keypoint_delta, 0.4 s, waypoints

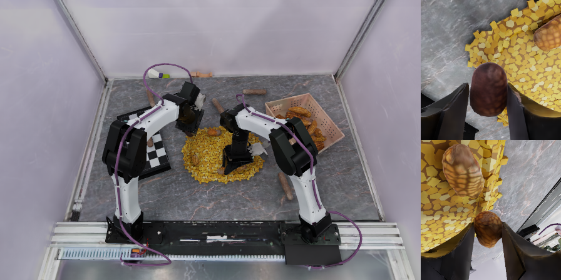R 30 912 384, -8 88 -46, 18 -44 -88, 31. L -115 891 548, 14 94 32, 93 -1 -37, 39. Camera 959, -3 87 49, 100 4 0

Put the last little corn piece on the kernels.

R512505509474491496462510526 L516507460475497524511497499
